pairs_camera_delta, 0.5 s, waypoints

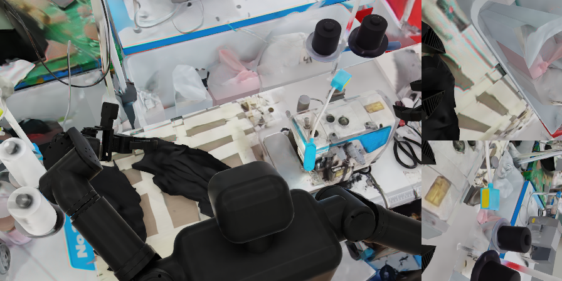R 518 -120 1264, -62 -17 77, 65 -65 38, 94. L -201 8 1505, 67 0 74, 73 15 -66, 50. Camera 1327, 0 -51 -86

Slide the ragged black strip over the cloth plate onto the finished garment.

L: position x=+0 y=-1 z=+1 rotation rx=+0.1 ry=+0.1 rz=+0.0 grip=-1
